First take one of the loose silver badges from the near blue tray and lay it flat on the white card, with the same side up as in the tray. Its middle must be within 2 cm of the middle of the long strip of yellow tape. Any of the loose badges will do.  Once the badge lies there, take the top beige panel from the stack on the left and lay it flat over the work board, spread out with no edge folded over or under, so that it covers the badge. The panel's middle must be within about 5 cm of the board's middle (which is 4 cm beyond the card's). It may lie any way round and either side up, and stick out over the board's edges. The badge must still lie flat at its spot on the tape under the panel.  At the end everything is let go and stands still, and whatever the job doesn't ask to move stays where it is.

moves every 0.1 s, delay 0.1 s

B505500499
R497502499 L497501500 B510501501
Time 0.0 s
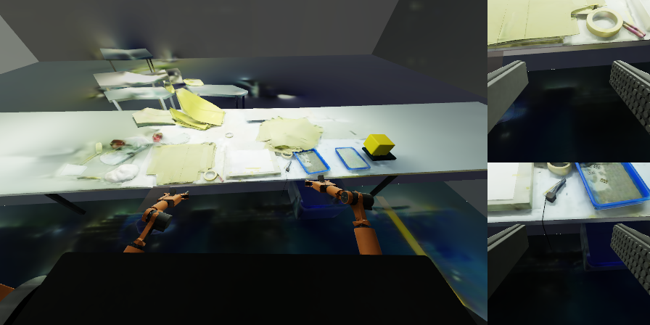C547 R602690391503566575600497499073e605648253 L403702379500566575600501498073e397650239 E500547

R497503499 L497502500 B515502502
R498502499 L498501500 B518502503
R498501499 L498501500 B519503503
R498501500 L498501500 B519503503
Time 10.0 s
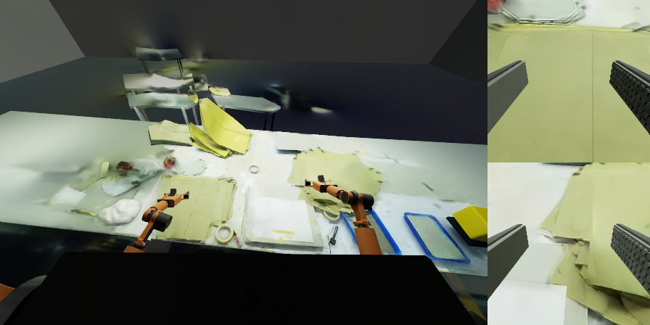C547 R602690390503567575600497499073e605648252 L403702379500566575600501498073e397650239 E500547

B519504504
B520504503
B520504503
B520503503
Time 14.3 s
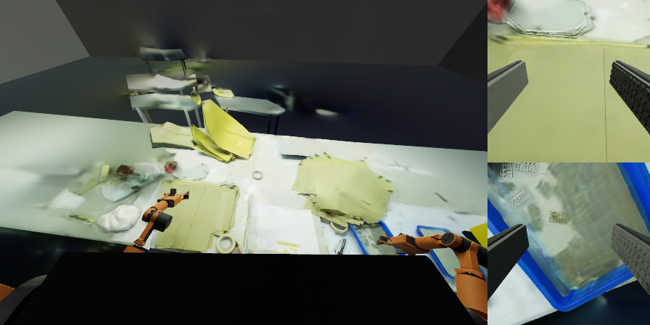C547 R682722307510598515585499447070e639636228 L403702379500566575600501498073e397650239 E500547

R497522515485510510493
R498522513491506506493
R499522508497502502493
R500520501499501500493
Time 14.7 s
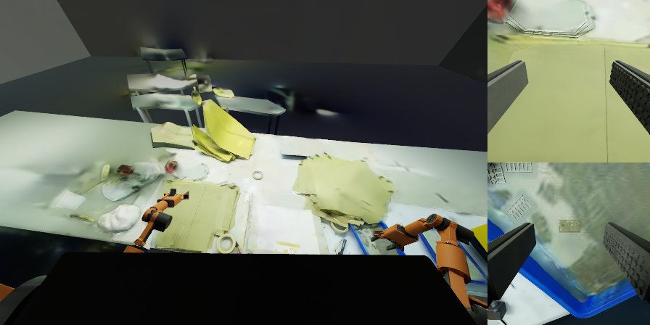C547 R682731311501600500579499439061e641635245 L403702378500566575600501498073e397650239 E500547

R500515501500500500493
R500511501500500500493
R500508500
R500504500500500500493
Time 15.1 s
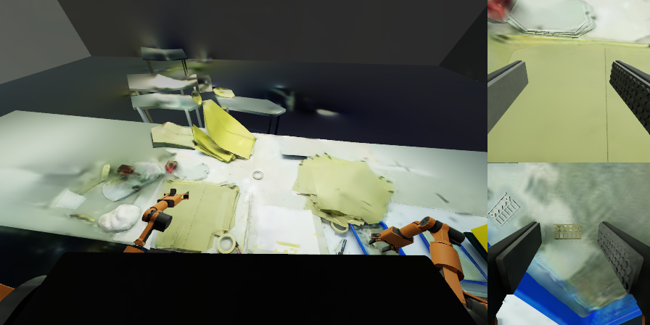C547 R682737310501600500579499439053e640635248 L403702378500566575600501498073e397650239 E500547

R500501500500500500495
R500500500500500500493
R500500500500500500493
R499501499500500500495
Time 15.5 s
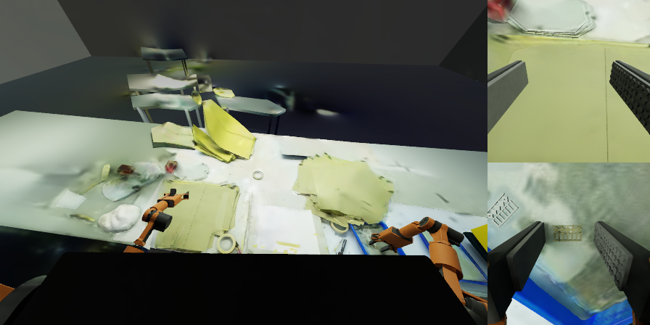C547 R682737311502600500579499439044e640635248 L403702378500566575600501498073e397650239 E500547

R500501499500500500493
R500500500500500500493
R500500500500500500495
R500500499500500500493
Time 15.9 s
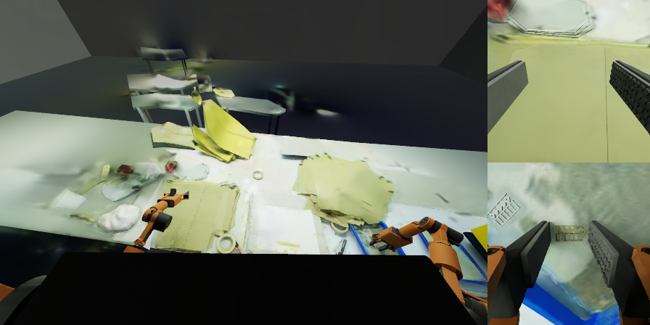C547 R682737311501600500579499439035e640635248 L403702378500566575600501498073e397650239 E500547

R500500500500500500493
R500500500500500500495
R500500500500500500493
R500500500500500500493
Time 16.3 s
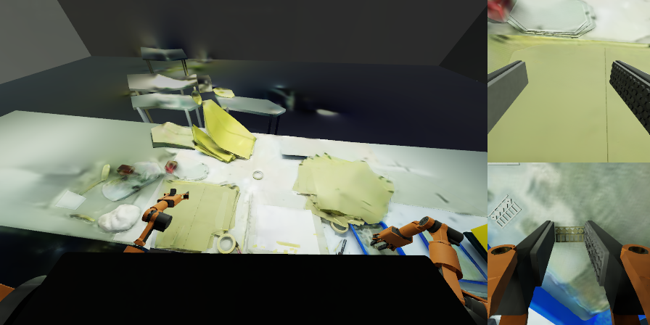C547 R682737311502600500579499439028e640635248 L403702378500566575600501498073e397650239 E500547

R500500500500500500493
R500500500500500500493
R500500500500500500495
R500500500500500500495
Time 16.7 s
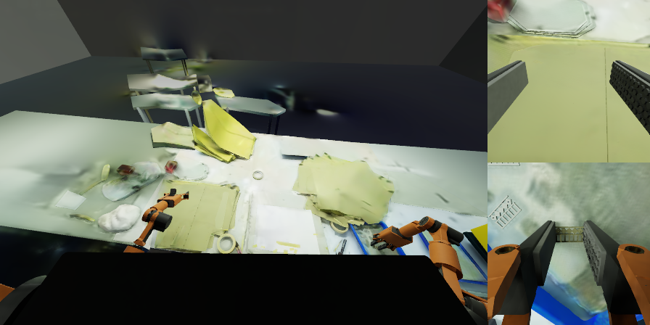C547 R682737311502600500579499439027e640635248 L403702378500566575600501498073e397650239 E500547

R500497500500500500507
R500493500
R500484500
R500478499
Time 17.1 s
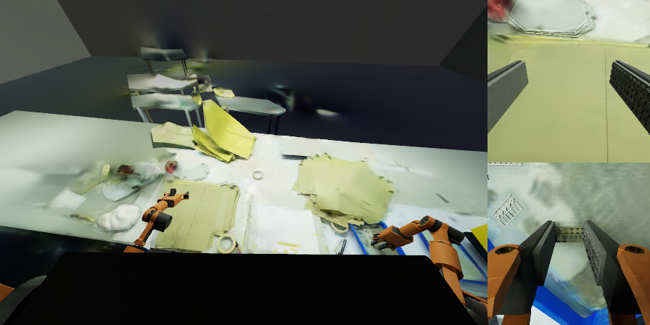C547 R681734311502600500580499440027e640635247 L403702378500566575600501498073e397650239 E500547

R501475499
R501474499
R500485500
R500497499
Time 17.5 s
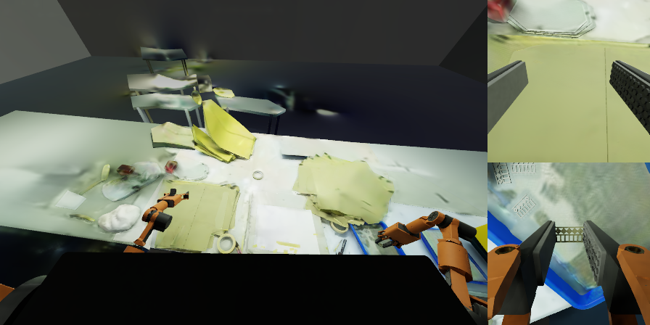C547 R682724311502600500580499440027e642635245 L403702378500566575600501498073e397650239 E500547

hold
hold
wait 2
R493495500
R487491500500499500500
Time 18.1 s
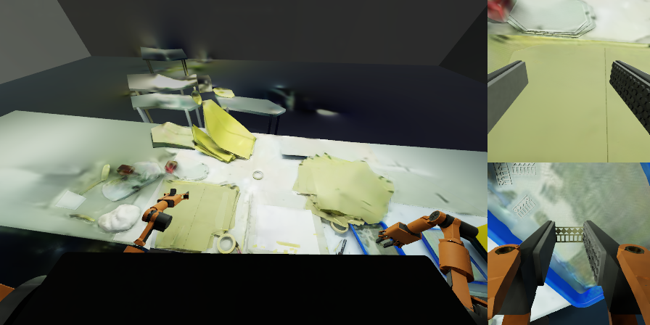C547 R681724311502600500579498439027e641635244 L403702378500566575600501498073e397650239 E500547

R472485499500496500500
R460480498500495500500
R448487496500493501500
R442493496500492501500
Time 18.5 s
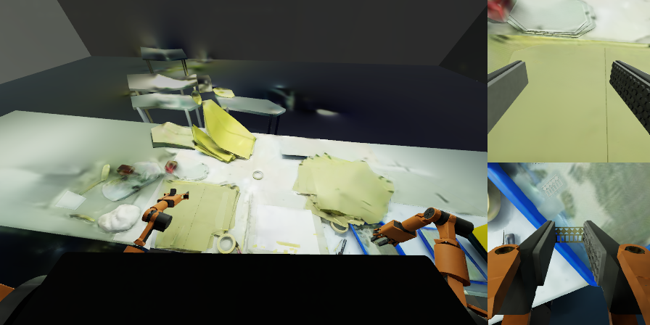C547 R666717311502600501584499445027e636638239 L403702378500566575600501498073e397650239 E500547

R437497496500490500500
R436499497500488500500
R436500497499486500500
R436500497499486500500
